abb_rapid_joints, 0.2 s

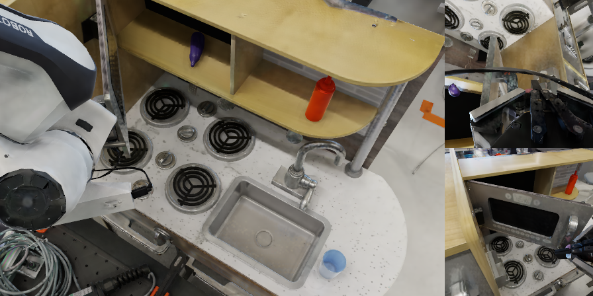R joints 20 -4 -10 -159 120 150 -152, 424 130 301, 50 54 -68, -74 67 -1, 0. Camera 215 -306 897, 44 30 -84, 56 -83 0
MoveAbsJ [20.2,-4.2,-10.1,-158.9,119.7,150.3,-151.6], vmax, fine, tool0;
g_MoveTo 0.2;

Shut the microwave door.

MoveAbsJ [17.2,-0.2,-14.0,-154.5,111.0,147.4,-147.6], vmax, fine, tool0;
g_MoveTo 0.5;
